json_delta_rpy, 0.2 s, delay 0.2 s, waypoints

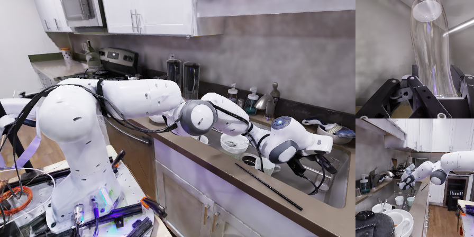R 819 -436 -58, 60 -47 -65, 62 79 0, 48. Camera -25 -493 480, 53 71 -47, 80 -60 -1

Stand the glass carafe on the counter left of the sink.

{"arm": {"position": {"x": -1.0, "y": -0.1, "z": 8.0}, "rotation": {"roll": -0.1, "pitch": -0.4, "yaw": -0.1}, "grip": 0.09}}
